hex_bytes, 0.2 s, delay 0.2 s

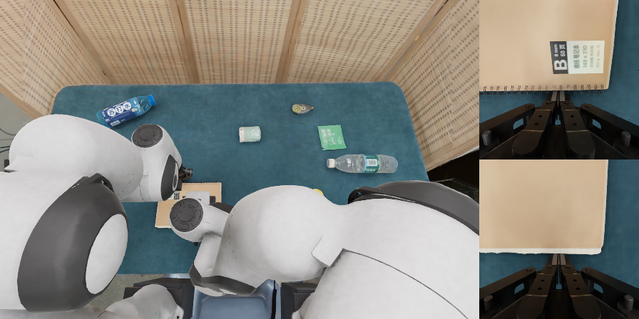R -106 851 93, -1 100 1, 100 1 1, 1. L -205 855 269, 0 100 0, -100 0 0, 1. Camera 875, 1 93 37, 100 -1 0

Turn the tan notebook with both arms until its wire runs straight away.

83F85D7F080480D75DFEF8078198018007FE74CFFA
